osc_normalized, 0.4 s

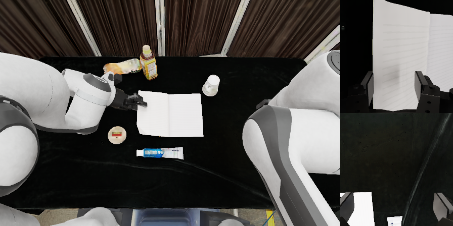R 321 -246 298, -3 -2 -100, -100 -4 3, 85. L 483 152 64, 11 -64 -76, 10 -75 65, 43. Camera 148 -2 849, 37 3 -93, 8 -100 1

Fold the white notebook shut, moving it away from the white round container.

[0.000, 0.000, 0.000, 0.000, 0.000, 0.000, -1.00, 0.035, -0.204, 0.184, 0.226, 0.035, -0.002, 0.83]
